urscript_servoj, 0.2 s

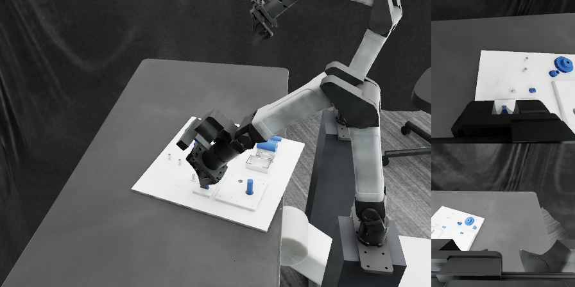R joints -28 75 76 -47 -22 -19, 318 -360 228, 74 4 -67, 2 -100 -4, 74. L joints -13 105 63 -8 7 -1, 418 136 32, 60 -25 -76, -28 -96 9, 7. Camera 287 999 829, 9 -79 -61, -99 -12 0
servoj([-0.4872, 1.3161, 1.3255, -0.8149, -0.3916, -0.3325]) # right
rq_move(0) # right
servoj([-0.2212, 1.8360, 1.0990, -0.1335, 0.1145, -0.0128]) # left
rq_move(231) # left

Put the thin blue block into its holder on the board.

servoj([-0.2549, 1.7898, 0.9787, 0.0213, 0.0318, 0.0055]) # left
rq_move(255) # left
